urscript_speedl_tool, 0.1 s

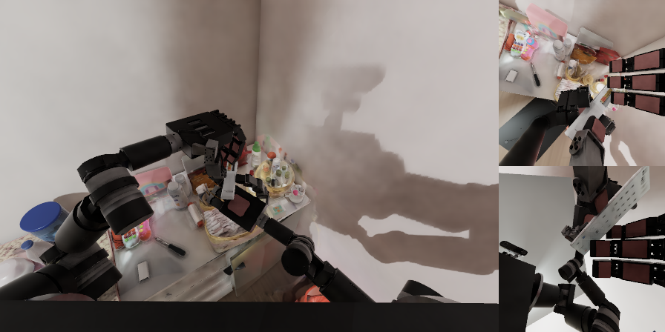R -62 489 398, -13 -64 76, -98 -2 -19, 14, tips -24 91 162, -23 132 159, -38 118 105, -36 140 83. L -71 445 414, 83 52 -20, 3 -39 -92, 59, tips -24 -98 158, -18 -160 171, -29 -180 146, -28 -199 119. Base. Camera 862, 1 73 68, 100 -1 0

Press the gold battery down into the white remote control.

speedl(in_tool([0.000, 0.000, 0.000, 0.00, 0.00, 0.00]), a=5) # right
rq_move(228) # right
set_thumb([0.000, 0.000, 0.000]) # right
set_index([0.000, 0.000, 0.000]) # right
set_middle([0.000, 0.000, 0.000]) # right
set_ring([0.000, 0.000, 0.000]) # right
speedl(in_tool([0.009, -0.002, 0.001, -0.09, 0.12, -0.08]), a=5) # left
rq_move(132) # left
set_thumb([0.000, 0.000, 0.000]) # left
set_index([0.000, 0.000, 0.000]) # left
set_middle([0.000, 0.000, 0.000]) # left
set_ring([0.000, 0.000, 0.000]) # left
set_base([0.000, 0.000, 0.00])
